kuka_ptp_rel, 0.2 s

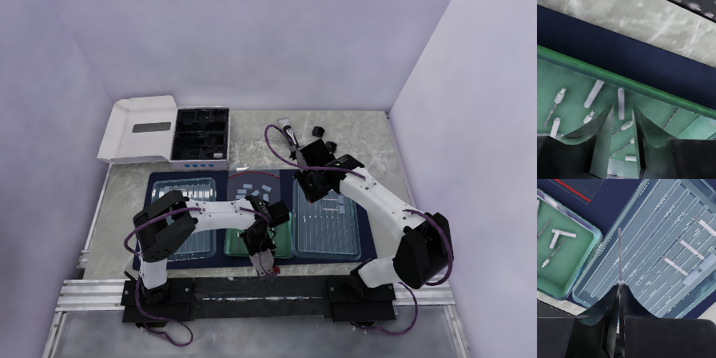R joints 30 81 65 -50 0 0, 252 -151 145, 35 21 -91, 52 -86 0, 4. L joints -66 108 68 -51 12 95, 139 12 23, -20 -7 -98, -35 94 0, 20. Camera -177 2 965, 52 -3 -86, -2 -100 3

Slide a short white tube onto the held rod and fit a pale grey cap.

R: GRIP(0.0)
L: PTP_REL {A1 0.01, A2 0.21, A3 -0.33, A4 0.53, A5 0.00, A6 0.01}
L: GRIP(19.6)
